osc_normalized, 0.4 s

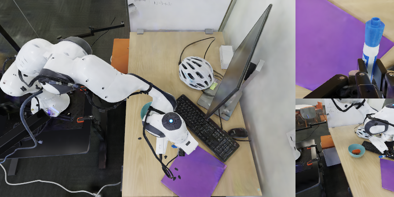R 700 -337 139, 27 -7 -96, 15 99 -3, 16. Camera 497 -539 1104, 4 45 -89, 100 -8 0

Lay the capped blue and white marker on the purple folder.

[0.086, -0.430, -0.126, 0.002, -0.058, -0.259, 1.00]
